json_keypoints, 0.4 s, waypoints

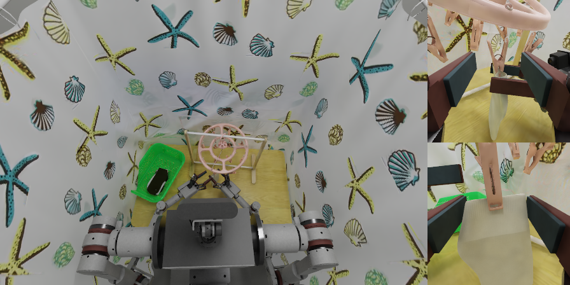R 436 -33 161, 76 65 0, 65 -75 -13, 64. L 405 7 203, 60 -80 -4, -78 -60 16, 50. Camera -95 -10 1450, 50 -2 -86, -2 -100 1
{"right": {"points": [345.2, -111.1, 160.9, 409.0, -1.3, 166.9, 463.3, -64.4, 155.6]}, "left": {"points": [332.2, 102.1, 207.4, 377.2, -14.5, 208.1, 431.9, 27.5, 197.1]}}

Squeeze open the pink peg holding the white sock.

{"right": {"points": [343.9, -109.4, 161.2, 411.1, -2.5, 166.8, 461.3, -62.9, 156.2]}, "left": {"points": [335.0, 100.4, 206.9, 380.0, -16.2, 208.2, 434.5, 25.6, 196.3]}}
